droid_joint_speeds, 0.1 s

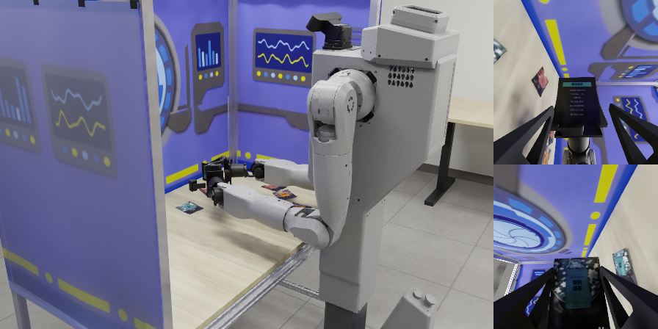R joints -5 -2 9 84 -92 -32 0, 665 -21 138, 76 65 -1, -2 0 -100, 74. L joints -2 -4 -4 -92 86 36 0, 621 19 145, 77 -64 0, 0 1 100, 88. Camera -612 1464 884, 55 -76 -34, -81 -59 0

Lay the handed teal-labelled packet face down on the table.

[0.00, -0.01, 0.01, -0.01, 0.00, 0.00, 0.02, 0.24, 0.00, 0.00, 0.00, 0.00, 0.00, 0.00, 0.00, 0.02]
